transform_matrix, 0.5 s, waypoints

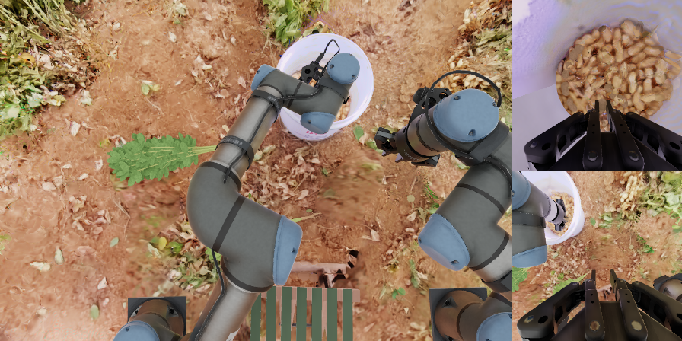R 418 -159 445, -1 0 -100, -45 -89 0, 26. L 633 -74 98, 0 0 -100, 80 -61 -1, 14. Camera 270 158 1304, 14 -2 -99, -3 -100 1
right matrix: 0.892 -0.451 -0.006 0.418 -0.451 -0.892 0.004 -0.159 -0.007 -0.001 -1.000 0.445; gripper: 0.026
left matrix: 0.606 0.796 -0.005 0.633 0.796 -0.606 0.002 -0.074 -0.001 -0.005 -1.000 0.098; gripper: 0.014

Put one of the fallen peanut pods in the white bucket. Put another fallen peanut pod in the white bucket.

right matrix: 0.893 -0.451 -0.005 0.418 -0.451 -0.893 0.005 -0.158 -0.007 -0.002 -1.000 0.445
left matrix: 0.606 0.796 -0.008 0.633 0.796 -0.606 0.003 -0.074 -0.002 -0.009 -1.000 0.095
